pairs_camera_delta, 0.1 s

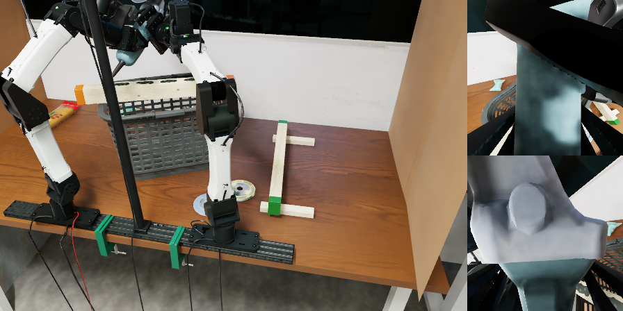R -279 -398 1197, -78 -35 52, 33 47 82, 94. L -293 -343 1184, 48 2 88, 85 24 -47, 56. Camera 853, 1 -83 -56

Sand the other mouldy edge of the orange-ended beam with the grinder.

R: position x=-1 y=+0 z=+1 rotation rx=-0.5 ry=+0.1 rz=+0.0 grip=-42 | L: position x=-1 y=-1 z=-2 rotation rx=+0.3 ry=+0.2 rz=-0.2 grip=-40
